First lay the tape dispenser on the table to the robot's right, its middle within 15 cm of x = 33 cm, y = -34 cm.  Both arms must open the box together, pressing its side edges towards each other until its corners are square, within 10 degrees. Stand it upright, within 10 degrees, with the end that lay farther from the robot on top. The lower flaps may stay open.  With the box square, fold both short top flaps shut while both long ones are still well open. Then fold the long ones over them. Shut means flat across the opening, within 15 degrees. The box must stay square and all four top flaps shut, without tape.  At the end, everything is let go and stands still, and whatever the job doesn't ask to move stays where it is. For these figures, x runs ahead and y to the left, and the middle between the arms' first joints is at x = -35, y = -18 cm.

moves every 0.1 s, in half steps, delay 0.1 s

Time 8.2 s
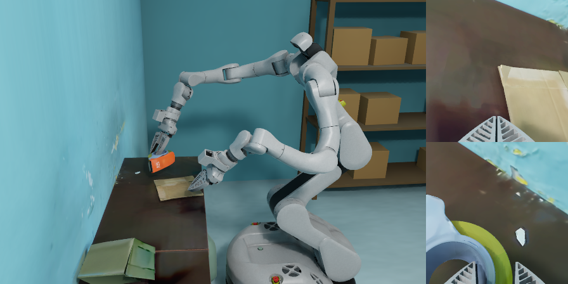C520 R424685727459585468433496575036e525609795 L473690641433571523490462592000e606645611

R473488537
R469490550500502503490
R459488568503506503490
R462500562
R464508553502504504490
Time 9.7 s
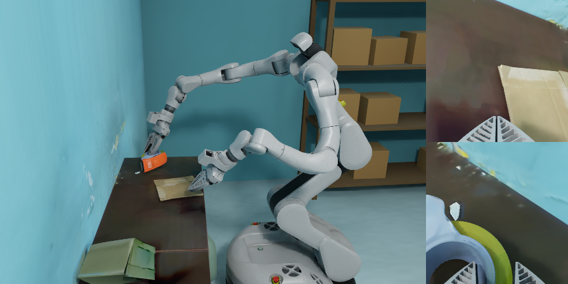C520 R412694750456586472437493577036e526608797 L473690641433571523490462592000e606645611

R497510497
R497510497
R498506496
R498502496
R498498496
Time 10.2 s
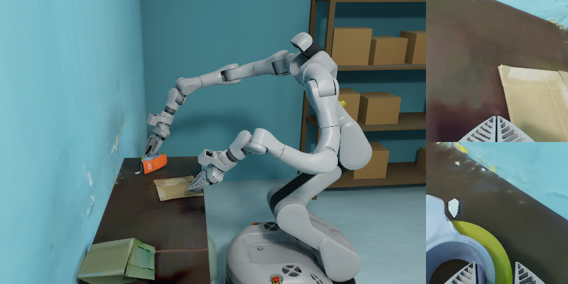C520 R412697750456586472437493577036e526609796 L473690641433571523490462592000e606645611

R498498496
R498498496
R498498496
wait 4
R500498500500500500504
R499496502
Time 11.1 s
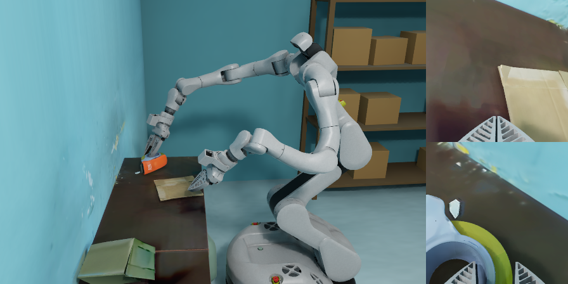C520 R412697749456585472437493577036e526609796 L473690641433571523490462592000e606644610

R499496502500500500523
R499496502502500501523 Le505472464
R505468504502500501522 Le505462454
R512442508500502500511 L502504486
R514426505
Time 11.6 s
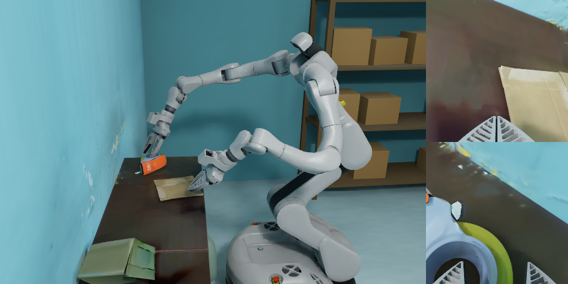C520 R413693749456585472436493577062e526608798 L473690641433571522490462592000e607641606

R520428501 Le502466464
R518440500498500499500 Le501458456
R528472480493498499481 L491506498501498498500
R542496455487498499481 L484512510
R552514447487498499492 L475508507506500502500e484478478
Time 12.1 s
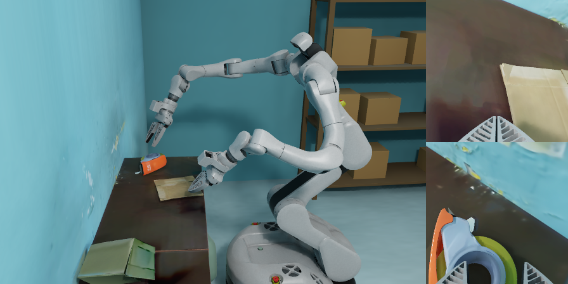C520 R418678746456584468436495577049e528604804 L472692641434572523490461592000e607637602

R535514469493498499500 L482502503e493474475
R535518469493498499483 L484504494
R539518452487498499483 L482510503503500500500
R550524443486496498492e530540511 L476508503506500502500
R535518466491498498500e522530506 L482504500
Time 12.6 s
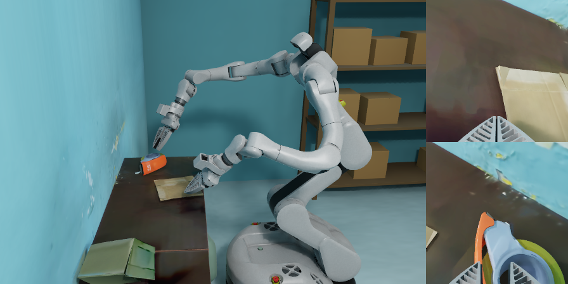C520 R426680734456580459435503576026e533609808 L468694643434570526491458590000e604636601

R540532466494498498483 L483506501
R542526452490498499483 L478508504503500503500
R550524440486498498494 L473508503506500502500
R534520464490498499500 L482504500
R527530466493498499491 L481502497503498503500
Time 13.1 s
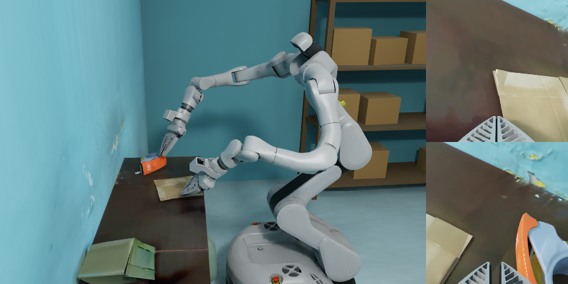C520 R435685723457576451433509574008e538615809 L464697644433569529492455589000e601636601

R525538453493498499491 L477508502505500504500
R528544447494498500500 L476510500
R522534463 L483504496
R514534472 L483500496503498503500
R505534476 L484502497
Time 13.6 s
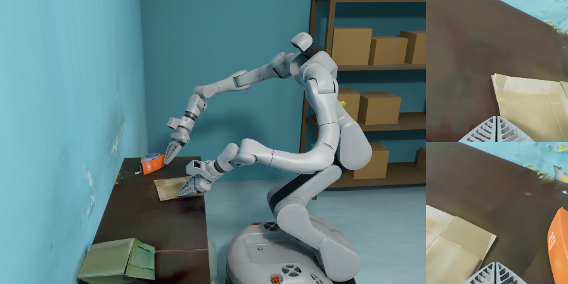C520 R440692713457573447432512572000e541621807 L461699645433567531492452588000e598636602

R506534478e504526477 L486502495
R504528483e504524480 L486500495
R512530486 L488500495
R508524491 L490500494502500504500
R505520491 L491500492
